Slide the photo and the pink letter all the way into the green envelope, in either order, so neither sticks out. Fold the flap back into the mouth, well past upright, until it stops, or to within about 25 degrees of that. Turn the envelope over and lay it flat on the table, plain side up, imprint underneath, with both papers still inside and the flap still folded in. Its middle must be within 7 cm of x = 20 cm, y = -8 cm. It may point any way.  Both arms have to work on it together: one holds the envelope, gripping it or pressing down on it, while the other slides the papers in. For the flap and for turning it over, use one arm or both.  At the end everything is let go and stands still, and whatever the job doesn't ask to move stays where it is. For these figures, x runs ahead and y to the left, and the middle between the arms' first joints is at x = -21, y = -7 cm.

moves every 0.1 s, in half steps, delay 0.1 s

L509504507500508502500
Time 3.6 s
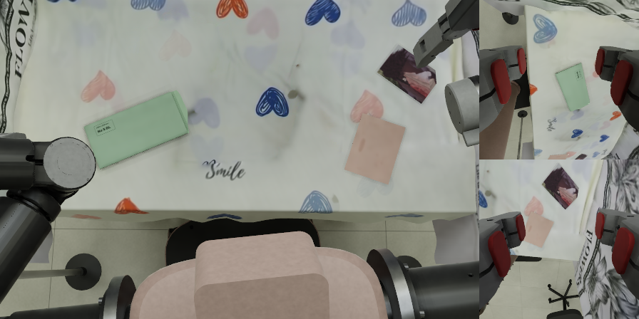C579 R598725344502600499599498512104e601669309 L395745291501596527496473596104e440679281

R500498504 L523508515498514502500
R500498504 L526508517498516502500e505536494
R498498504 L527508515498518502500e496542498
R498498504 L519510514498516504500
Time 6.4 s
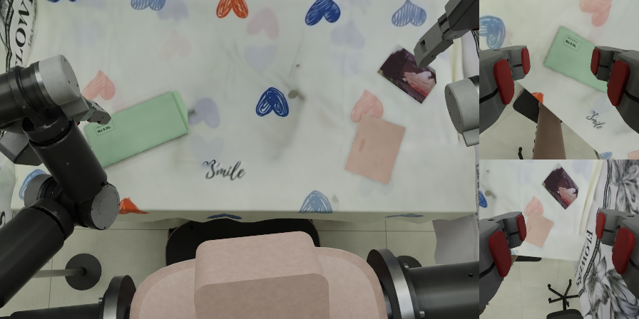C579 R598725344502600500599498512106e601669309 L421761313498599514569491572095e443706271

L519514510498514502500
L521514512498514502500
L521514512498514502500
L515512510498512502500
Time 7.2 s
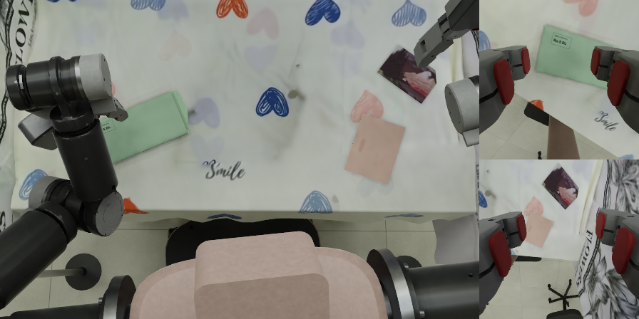C579 R598725344502600500599498512106e601669309 L428767319498599512582495557095e444707270

L511510507498508502500
L511508507498508502500
L509504505500506502500
L508504503500504500495
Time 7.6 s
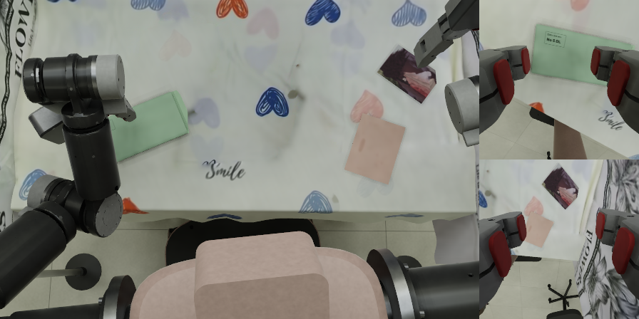C579 R598725344502600500599498512106e601669309 L429769321496599511585498552095e444708269

L510506503498506500495
L510506503498506502500
L508504505500504502500
L508502503500504500500
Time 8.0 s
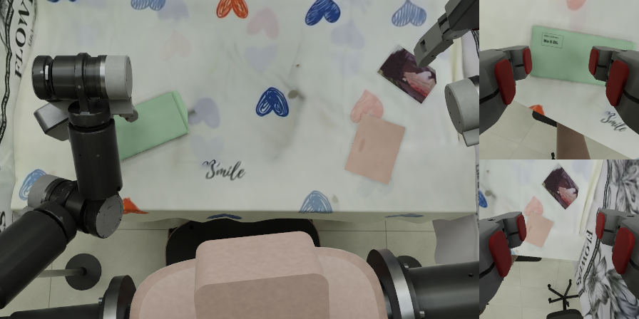C579 R598725344502600500599498512106e601669309 L431771322495599511587499549090e444708269

L506502503498504500500
L506502503
L506502501500502500500
L506502501500504500500
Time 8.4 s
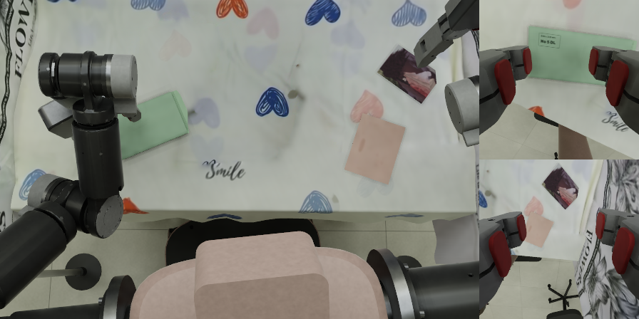C579 R598725344502600500599498512106e601669309 L432772322495599510588500547090e444708269

L506502501
L504500502500502500500e510492497
L504500502e510492497
L506502499498502500500
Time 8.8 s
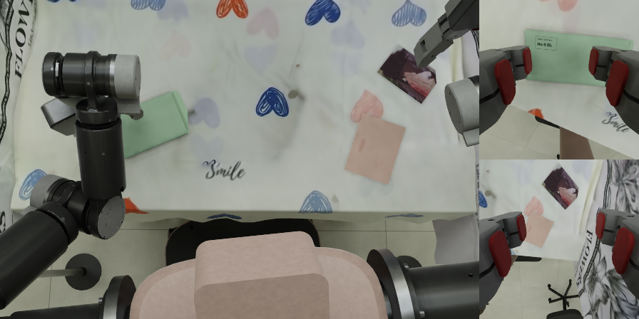C579 R598725344502600500599498512106e601669309 L433772323495599511589500545090e445707269

L506502501
L504500500
L504500500500502500500
L504500500
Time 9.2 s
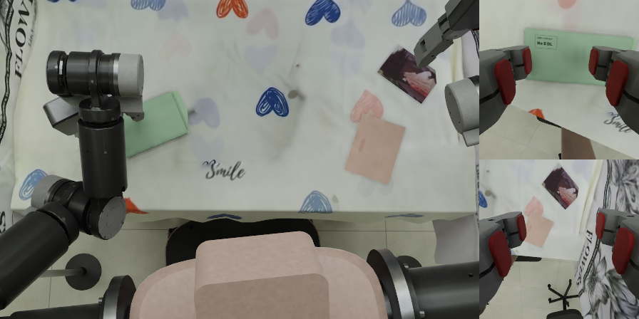C579 R598725344502600500599498512106e601669309 L433774323494599510590501544090e445707269

L504500500500502500500
L506500501498504500500
L506502501
hold
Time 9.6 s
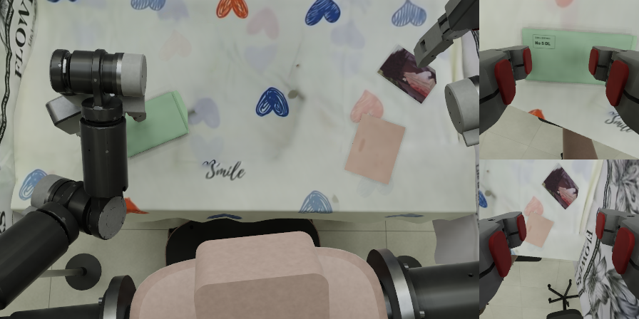C579 R598725344502600500599498512106e601669309 L434774324494599509591502541090e445707269

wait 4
L500502500
L500504502
L500504500
L502504500
L502506502
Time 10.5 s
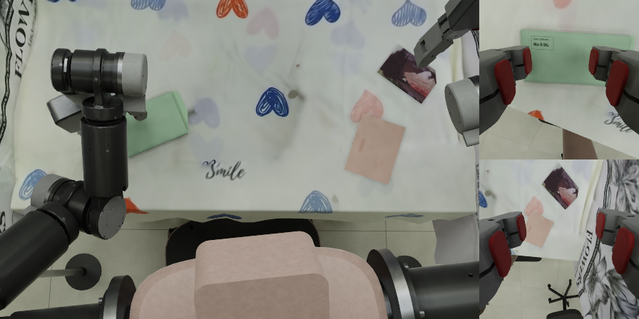C579 R598725344502600500599498512106e601669309 L434774324494599509591501541090e445707269

L500506502
L500504500
L500504500
L500506502
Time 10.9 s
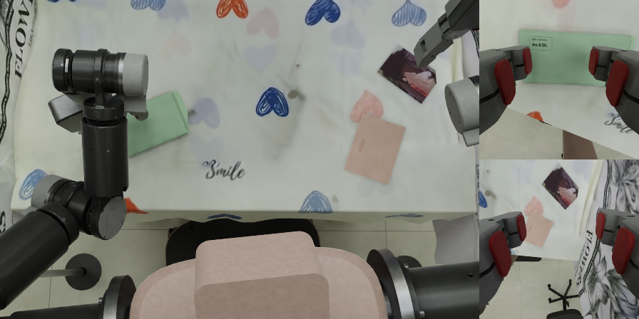C579 R598725344502600500599498512106e601669309 L434775325494599509591501541090e445707268

L500506500
L500504500
L502504500
L502506500
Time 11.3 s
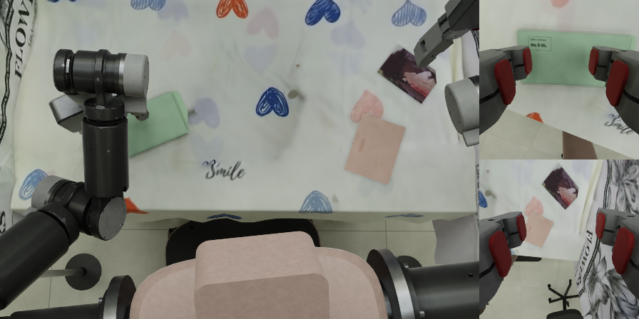C579 R598725344502600500599498512106e601669309 L434776325495599509591501541090e445708268

L500506500
L500504502
L500504502
L500506500
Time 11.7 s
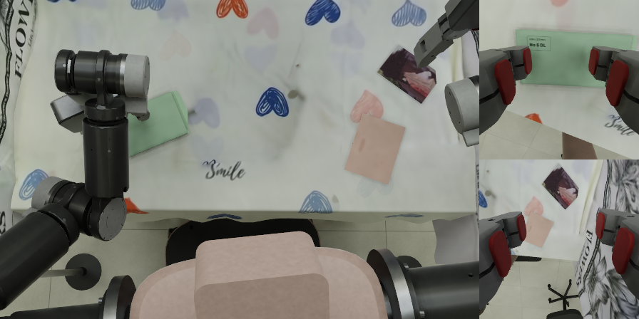C579 R598725344502600500599498512106e601669309 L435777325495599509591501541090e445708268

L500506500
L500504502
L502504502
L500506500e509502493
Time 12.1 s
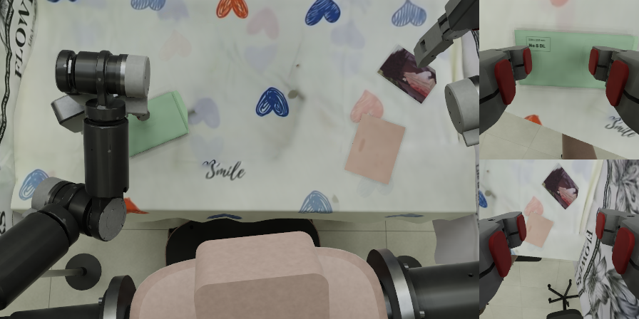C579 R598725344502600500599498512106e601669309 L435778325495599509591501541090e445708268

L500506500
L502504500
L502504500
L500506500
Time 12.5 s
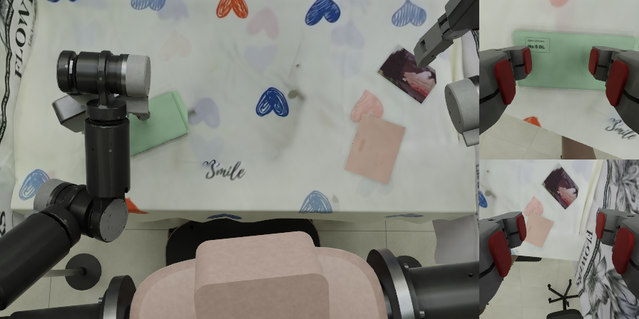C579 R598725344502600500599498512106e601669309 L435779326495599509591501541090e446709267

L500506500
L500504500502502500500
L500504502
L502504502
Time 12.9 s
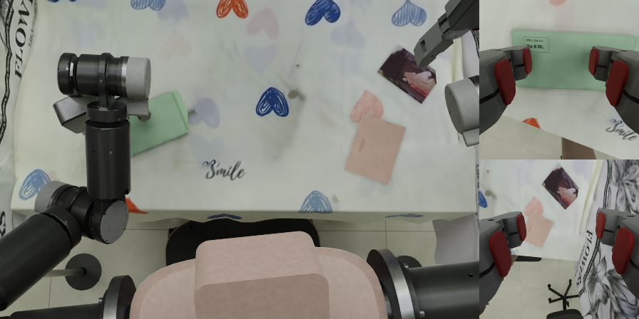C579 R598725344502600500599498512106e601669309 L435780326495599510591501541090e446709267

L502504500
L500506500
L500506500
L500504500
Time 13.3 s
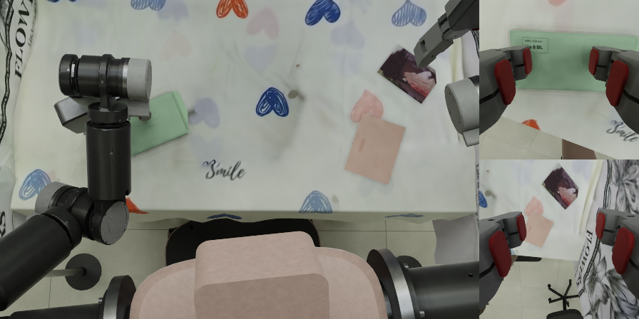C579 R598725344502600500599498512106e601669309 L435781326495599510591501540090e446710267

L500504502
L500506502
L500506500
L500504500
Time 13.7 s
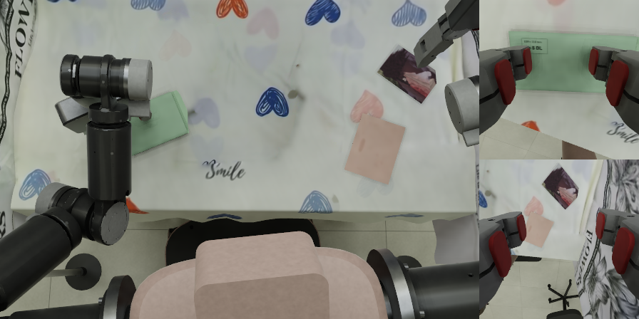C579 R598725344502600500599498512106e601669309 L435782326495599510592501540090e446710266

L500504502
L502506500
L500506500
L500504502
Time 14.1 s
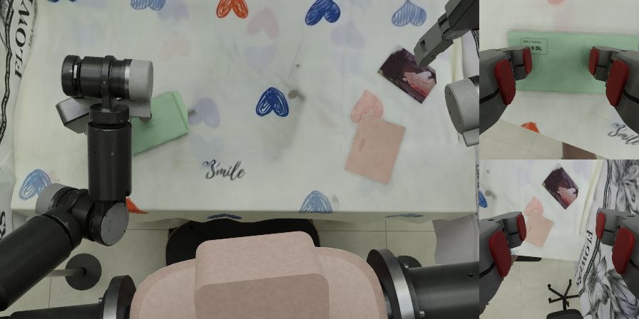C579 R598725344502600500599498512106e601669309 L435783326495599510592501540090e446711266

L500504502
L500506500
L502504500
L500504500
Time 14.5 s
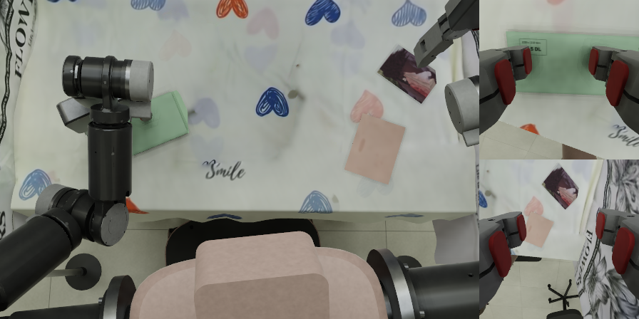C579 R598725344502600500599498512106e601669309 L435784327495599510592501540090e446711266

L500506500
L500506500
hold
L500502500
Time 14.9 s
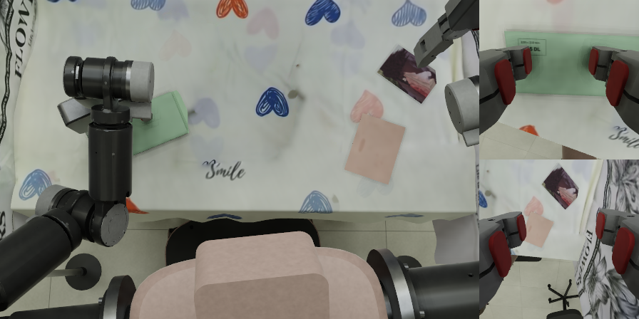C579 R598725344502600500599498512106e601669309 L435785327495599510592501540090e445711266

L500504500
hold
L500502500
L500504500
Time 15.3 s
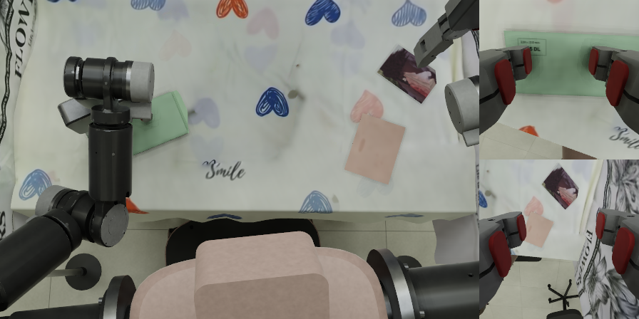C579 R598725344502600500599498512106e601669309 L435785327495599510592501540090e445712266

hold
L500502500
L500502500
L500502500
L500502500
L500504500
hold
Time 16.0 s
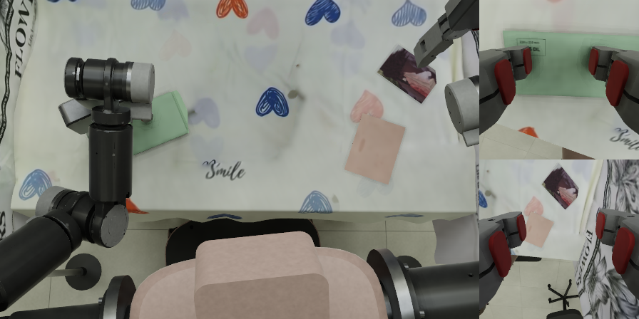C579 R598725344502600500599498512106e601669309 L435786327495599510592501540090e445712265

hold
L500502500
L500504500
hold
L500504500
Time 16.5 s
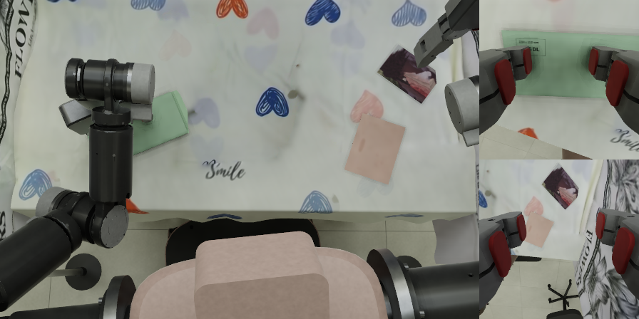C579 R598725344502600500599498512106e601669309 L435787327495599510592501540090e445712265

L500504500
hold
L500504500
L500504500
L500500500
hold
L500498500
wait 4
L505500492500506500500
L510500483500514500500
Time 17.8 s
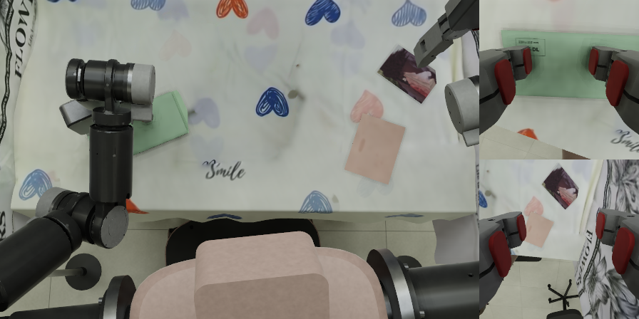C579 R598725344502600500599498512106e601669309 L435787326495599510592501539090e445713264

L512500481500516500500
L512500481500516500500
L512500481500516500500
L512502481500514500500
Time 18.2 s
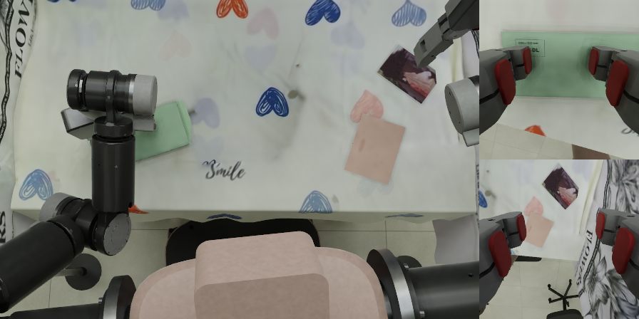C579 R598725344502600500599498512106e601669309 L437787322496599511596501528090e446716262

L512502483500514500500
L510502481500516500500
L510500481500516500500
L512500481500516500500
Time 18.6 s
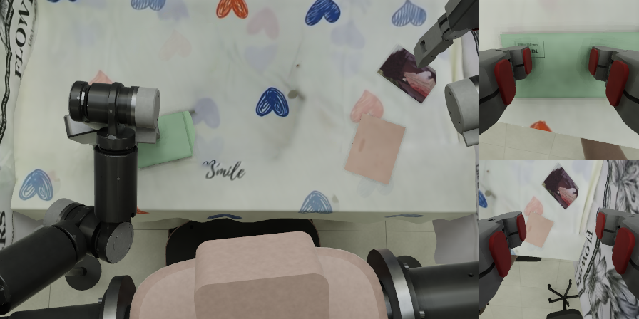C579 R598725344502600500599498512106e601669309 L439787318497599511599501516090e447718259

L512500481500516500500
L512502481500516500500
L512502481500516500500
L510500481500514500500
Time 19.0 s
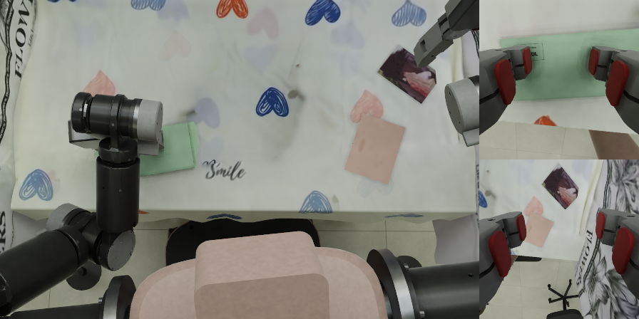C579 R598725344502600500599498512106e601669309 L442787314498599512600501504090e447720256

L512500481500514500500
L512502481500516500500
L512500481500516500500
L512500483500514500500
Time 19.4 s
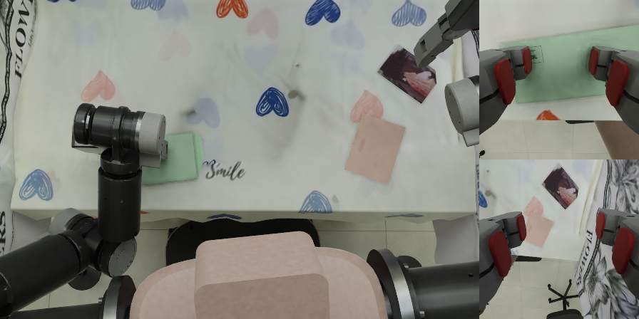C579 R598725344502600500599498512106e601669309 L445787310499599512600501493090e447722253

L505502491500508500500
L505502491500508500500
L508500487500512500500
L507500489500510500500
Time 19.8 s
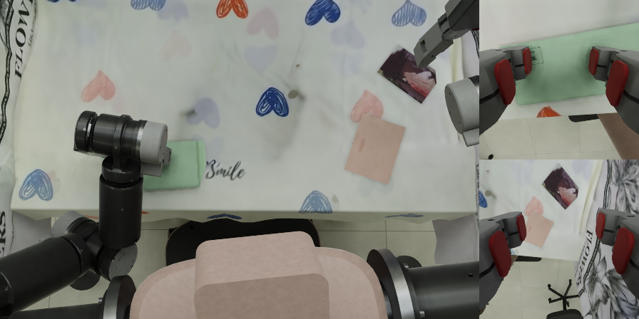C579 R598725344502600500599498512106e601669309 L447787308501599512599501485090e447723252

L507500489500508500500
L507500489500510500500
L507500491502510500500
L505500492502506500500
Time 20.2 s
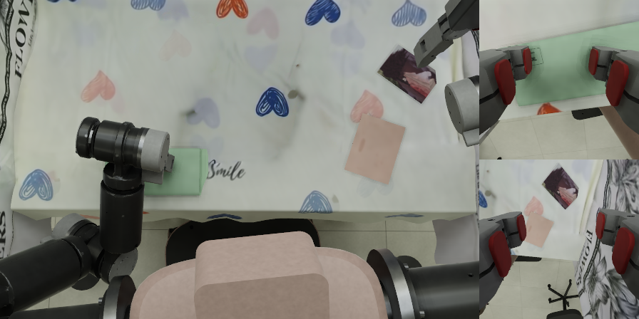C579 R598725344502600500599498512106e601669309 L448787305502599512597501478090e447724250

L503502492500506500500
L505500492500506500500
L505500492500506500500
L505500494
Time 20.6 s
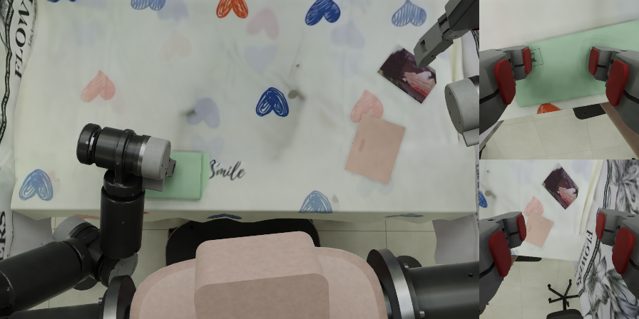C579 R598725344502600500599498512106e601669309 L449787304502599513597501474090e447725249

L503500494500504500500e509496495
L503500494500506500500
L503502494
L502502496
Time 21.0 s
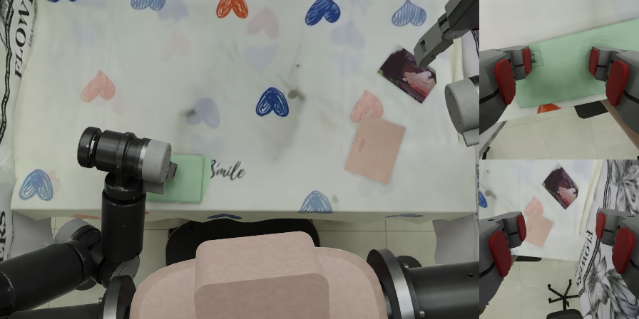C579 R598725344502600500599498512106e601669309 L450787303503599513596501471090e448725248

L502500496500504500500
L502500496
L502500496500504500500
L502500496
